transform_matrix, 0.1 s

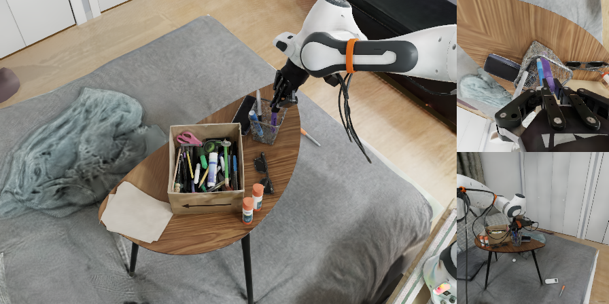R 642 25 139, 20 29 -94, -78 62 3, 16. Camera 176 764 1054, 40 -46 -79, -75 -66 0
matrix: -0.591 -0.781 0.201 0.642 -0.725 0.624 0.292 0.025 -0.353 0.027 -0.935 0.139; gripper: 0.016

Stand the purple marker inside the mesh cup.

matrix: -0.582 -0.782 0.225 0.649 -0.726 0.624 0.290 0.029 -0.366 0.005 -0.930 0.119; gripper: 0.000
